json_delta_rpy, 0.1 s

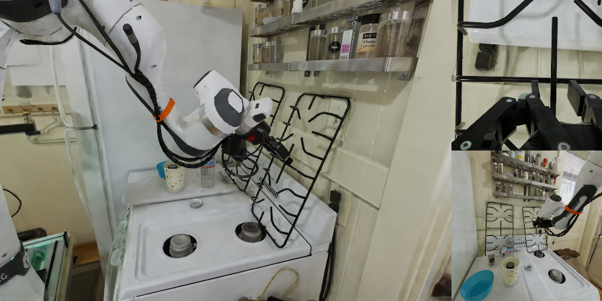R 730 -45 248, 72 -18 -68, 18 98 -7, 36. Camera 256 -550 508, 44 83 -34, 89 -46 2

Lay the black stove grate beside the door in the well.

{"arm": {"position": {"x": -0.4, "y": -0.2, "z": 0.2}}}
